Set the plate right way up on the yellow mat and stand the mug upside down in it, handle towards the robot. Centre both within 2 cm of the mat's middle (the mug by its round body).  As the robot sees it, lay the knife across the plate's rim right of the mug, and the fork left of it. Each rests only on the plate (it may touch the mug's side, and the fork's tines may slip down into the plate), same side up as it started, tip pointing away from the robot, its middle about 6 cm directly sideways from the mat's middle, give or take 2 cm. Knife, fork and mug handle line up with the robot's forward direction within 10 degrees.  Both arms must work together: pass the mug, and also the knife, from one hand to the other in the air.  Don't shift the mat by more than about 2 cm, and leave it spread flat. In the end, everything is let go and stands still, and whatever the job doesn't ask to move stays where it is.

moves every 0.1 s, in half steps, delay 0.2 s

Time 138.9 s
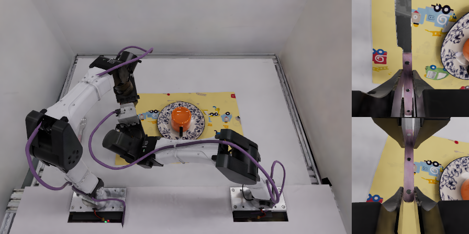C561 R461675343481531593598495521012 L458674359497595532598496520012

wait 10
L501500497498500501519
L501500497498500501519
L501500497498500501517
R498484504505504504490
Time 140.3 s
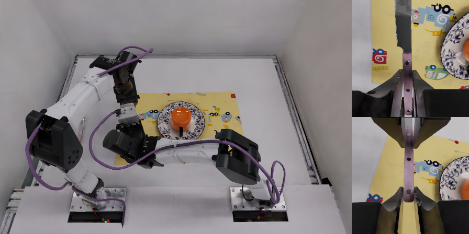C561 R462677342480534592597492524012 L458674359498595531598496520029

R492474507508506509490 L496498505
R493472509508506509490 L497498507
R493474509508506509490 L499498505
R515474505508508509490 L495480508
R539478502506508510490 L487462510
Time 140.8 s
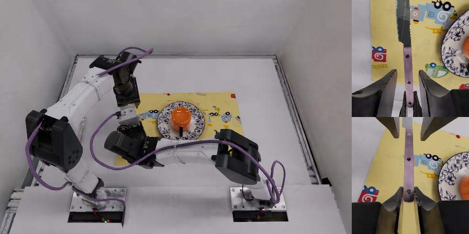C561 R462679341480535591596491525012 L458674358498595530598496520030

R568484497505510509490 L466472497505502501506
R592484494504510507490 L445494479507504503506
R593474496504510511490 L427518464506506506500
R591472497507512515490 L421518458512508504500
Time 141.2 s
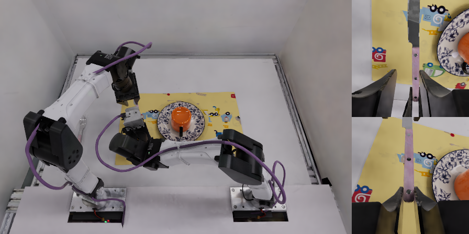C561 R470680340482534592597489523012 L456670359498595532598495521035

R591478497505512513490 L424514466521512504500
R592486494504512511490 L421520470523512503500
R571490497503510510490 L441516484518512503500
R572490496503510510490 L443520487518514503500
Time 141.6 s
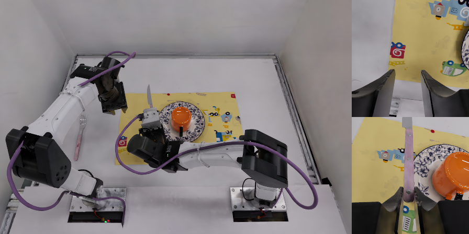C561 R484678339485532593598491519012 L443674350495594535598497521036

R577492496503510510490 L443526487518516503500
R594498493502510508490 L431538474519516505500
R575494497502510508490 L444524480516514504500
R573494498503510510490 L446524488519516505500
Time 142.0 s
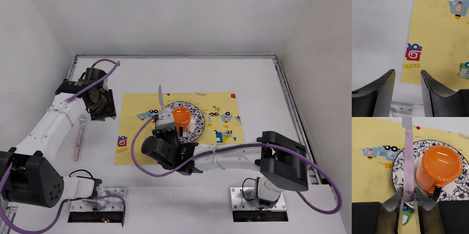C561 R496678338487532594598492516012 L433678345495592539598497520036

R576498494503510510490 L446530488519518505500
R594508490503510505490 L433546477519516505500
R578502493503508505490 L448534482516516504500
R574498495504508507490 L452530489519518505500
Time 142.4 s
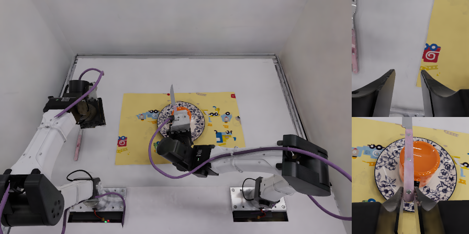C561 R507677337490531595599494513012 L423683340494589544598497519036

R579502495503508505490 L452534494520520507500
R595510492502510503490 L441548484520520507500
R576508494501508502490 L455538487517518506500
R569524494501508502490 L457532495520520507500
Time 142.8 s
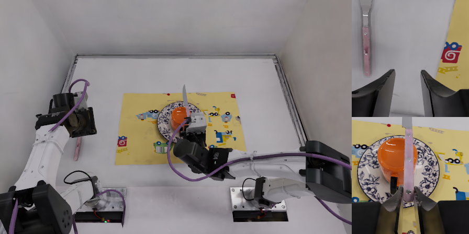C561 R519677336492529595600498510012 L414688335494587549598497517036

R568550492501510497490 L456534496520522507500
R569564491499510494490 L454538493520520507500
R542572496499510498490 L453540488519518508500
R510570501502510503490 L459534494520522507500
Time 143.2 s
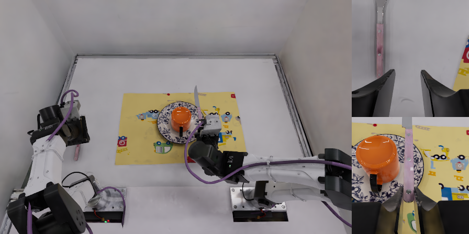C561 R529681335495529596600497506012 L406694331494585553599497516036

R492566502502508508490 L467526499520522507500
R488566500503506505490 L471522501519520508500
R487548501503506510490 L481522504516520507500
R482538501504506511490 L486522504512518504500
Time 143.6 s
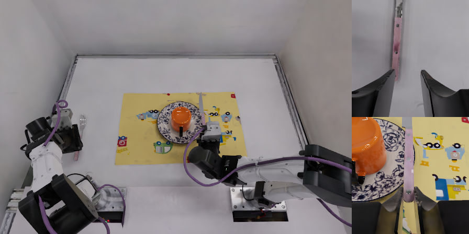C561 R530692335499530595600494503012 L399698328494581558599498513036

R487530498503504510490 L490520503511516503500
R489524497504504507490 L493516504509514504500
R491520496504504507490 L498514504509512504500
R491520496503502505490 L499514503508512502500
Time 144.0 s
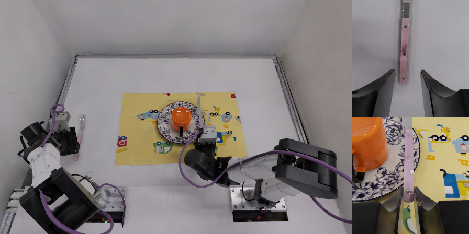C561 R528697335500529596600497501012 L397700327495580560599499510036

R493520497 L499514503507510500500
R493516497 L501514502507510500500
R493516497 L504512502507508500500
R493518497 L507512503505508501500
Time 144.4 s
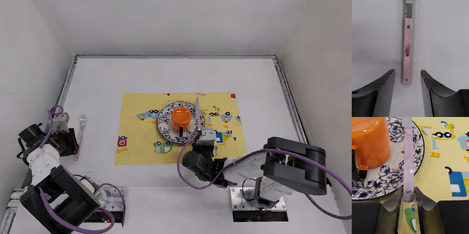C561 R526699335499528596600498501012 L396701327495579561600500509036

R495514496 L507510503505508501500
R496508498 L507510503505508501500
R498504497 L505508504504506500500
L502502503504504500500
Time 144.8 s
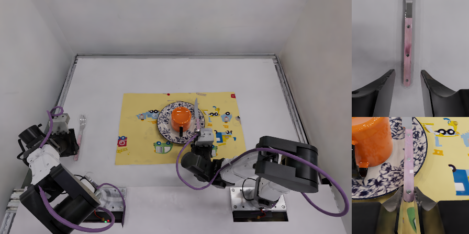C561 R526702335499529596600498501012 L396702327496578562600500507036

L499500503
R501504497 L500500500
R501504497
hold
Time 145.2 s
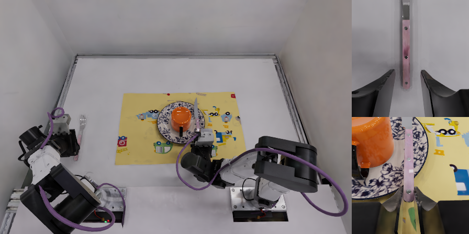C561 R525702335499528596600499501012 L396702328497577564600500505036

hold
hold
hold
R495506496500502500490 L499516498
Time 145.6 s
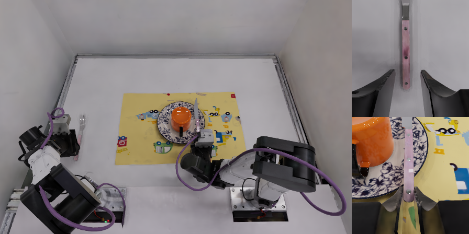C561 R526702335500528596600499500012 L396702328497577564600500505036

R489512493503504501490 L495528499
R485518490504506502490 L495536499
R487522489504506502490 L492532502
R495520491504506502490 L490522506503502505500
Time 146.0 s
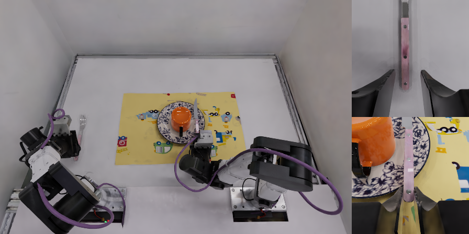C561 R523703334500527596600500500012 L397706327498578562600498506036

R499516494503506501490 L489518509504502507500
R502508496503506501490 L491510508503502505500
R502506499 L492510507
R504506500 L492510507
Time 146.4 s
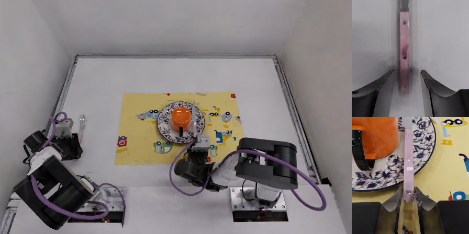C561 R522706333501525597600503498012 L396710326498578562600498505036

R506508499 L494512506
R506510499 L496514505
R504510500 L496512505
R504510500 L498508504
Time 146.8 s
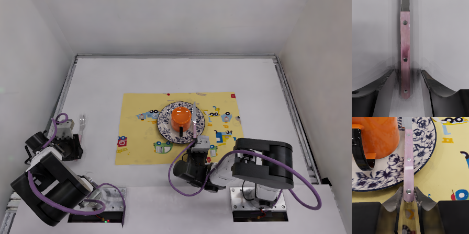C561 R522707333502525597600504497012 L396711327498578562600499505036

R503510501 L500508500
R501504502 L502508496
L504508495
L504508495
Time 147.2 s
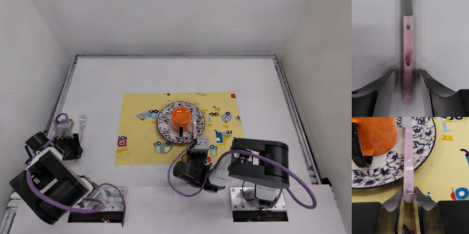C561 R522708333503525597600502496012 L395711328497577564600500505036

L504508495
R502500499501500497514 L503508493497500499464
R502500499501500497514 L503508493497500499464
R502500499501500497513 L502508492496498500477
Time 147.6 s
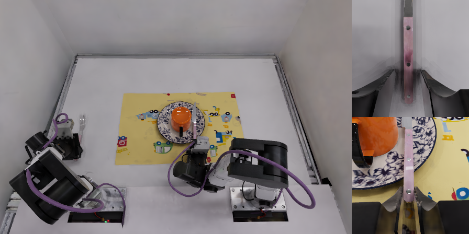C561 R522708333503525597600503496012 L395711328497576565600500504024

L502508492496498500489
L502508492496498500489
L502508492496498500489
L502508492
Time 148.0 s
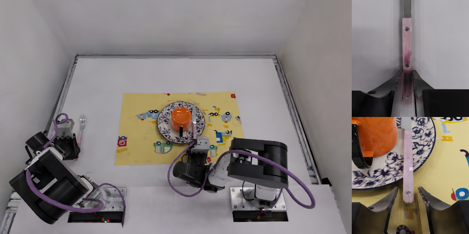C561 R522708333503524597600502496025 L395711329498576565600500504012

L502508492
L502508492
L502508492
L502508492
L502508492
L502508492
L502508492
L502508492
L502508492
L502508492
L502508492
L502508492
L501508490
R501494486 L501488490
R500486469 L502468492
R509474464494498501500 L506440494
R520458467490500503500 L505412501
R527462484490502503500 L496416509
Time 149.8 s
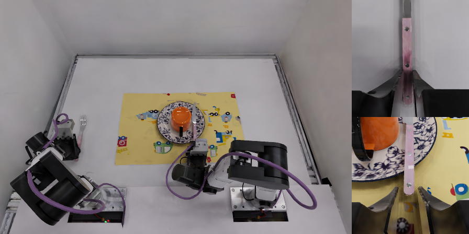C561 R521708329501525597600499499025 L397711327499577563600498505012

R534466491484500500535 L520434525499498503490
R536476495477494497535 L550460533
R541474494469490495525 L572470543496496498490
R536484495475492497500 L543466537500490500490
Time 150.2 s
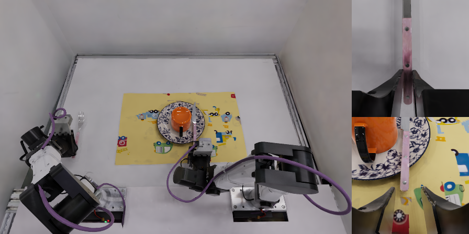C561 R524700327500529596600501499058 L400703329500579562600500501012

R542490491471488490500 L537468538503482501490
R547498488467486485500 L538470545504480502490
R555490490462484483500 L555466556507484503490
R545490489468486489500 L540464555509484504490
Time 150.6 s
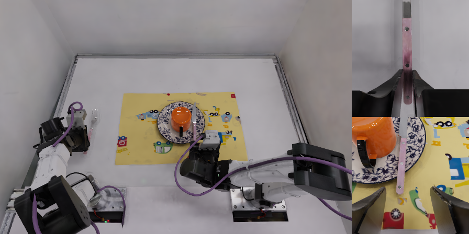C561 R528694327497538592600502502059 L411703332502582558600499498012

R540490485468482489500 L533460559512478504490
R535488484465480488500 L536456567514478503490
R536478486462480490500 L555450579516482504490
R523476488469484495500 L543448575520484502490
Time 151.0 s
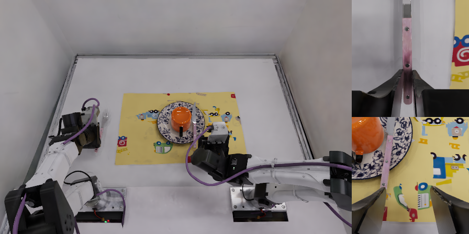C561 R536690327496549587600498506059 L421704335502584554600500498012

R520480486469482495500 L542448570520480502490
R522486482466480495500 L550450568519480500490
R527478484465480496500 L568450571519482500490
R520476486472484500500 L558450566520484498490
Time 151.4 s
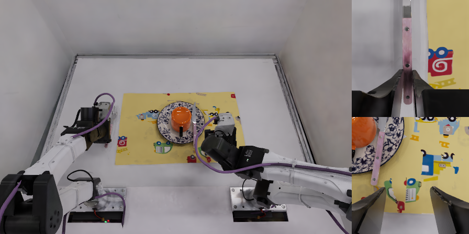C561 R540685328494560580599496510059 L431703340500585553600501498012

R513478483473482502500 L557450559520480498490
R512484481472480500500 L563450555520480498490
R516480484472482500500 L580450555518482499490
R509478488479484503500 L567454546517486497490
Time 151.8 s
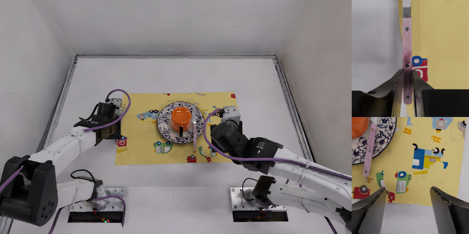C561 R545681327493569572599495515059 L441702344499585553600502498012

R503478486480484505500 L563454539515482498490
R502482485480484505500 L565456531514482496490
R504478488480486505500 L582456528512482497490
R499482491485488507500 L569458526514484496490
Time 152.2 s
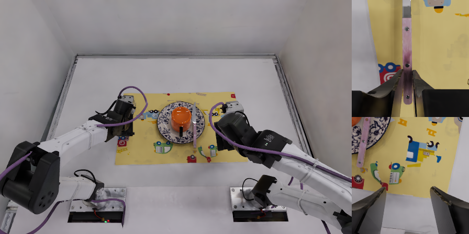C561 R549678327492575565598495518059 L453701346499584554600502498012

R498486489485488507500 L566458524512482497490
R498490489485488507500 L568460520512482497490
R498484492485490507500 L581458519512484497490
R495484496488490507500 L595458515511486496490
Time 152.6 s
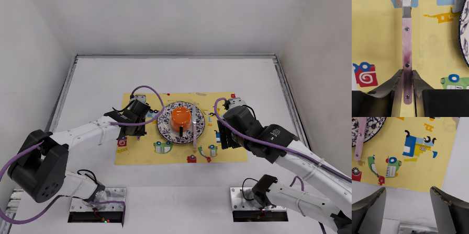C561 R551675326491579560598495521059 L464700346498584554600503499012

R492486495491490508500 L588460515511484496490
R491490493492492510500 L571460518512482497490
R490492495495494510500 L559468516512484497490
R486492497496494509500 L548474518511484498490
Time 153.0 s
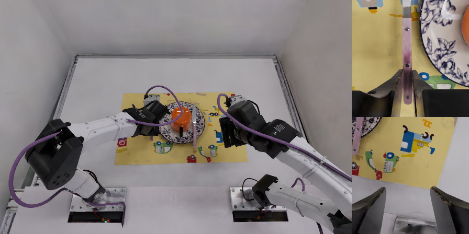C561 R553674326491582556597495524059 L479699344499585553600502498012

R486494499499496510500 L544476518512486497490
R486492499499496510500 L536474521512486497490
R484492500500496512500 L529474522514488496490
R487492501499496510500 L526478520511490496490
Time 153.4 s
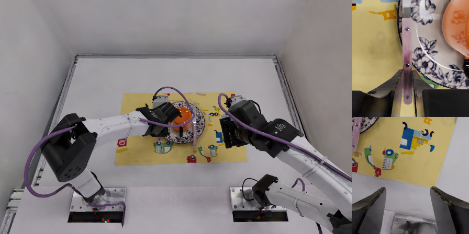C561 R553674325490583555597495525059 L486701344497585553600503500012

R489492502501498509500 L524480521511490496490
R493492504503500505500 L526482520511492496490
R495494503 L527482519511492496490
R496496505 L529484517510494494490
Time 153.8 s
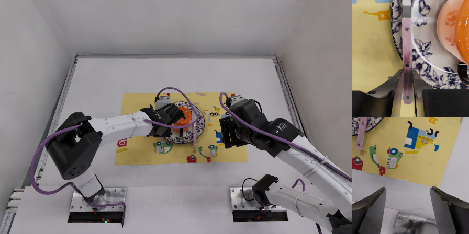C561 R551673325486583553597499526059 L487702344496584554600504502012

R496498505 L532486518509494492490
R499498505 L527484519509494492490
R500498504 L526480517508494493490
L524476516508494493490
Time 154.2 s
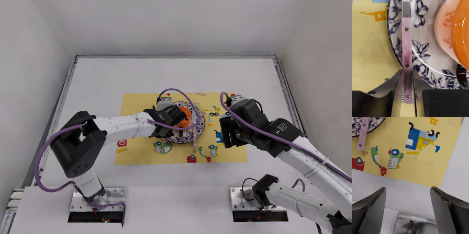C561 R551673325486583554597500526059 L488704344495584555600505503012

L522474517508494493490
L520474514508496493490
L520474514508496493490
L517476513508496493490
